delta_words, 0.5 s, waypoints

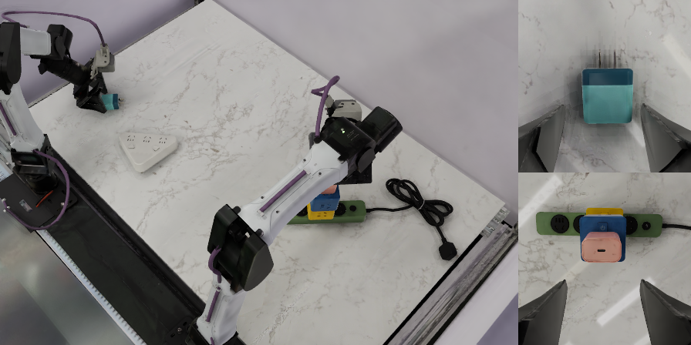R 155 932 623, -7 81 58, 100 4 7, 66. L -427 1149 1024, 68 73 7, 11 -1 -99, 68. Camera 1175, 0 83 56, 100 0 0

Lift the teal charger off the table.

R tipaway 0 close 1 L right 2 down 5 near 4 tipaway 0 close 1
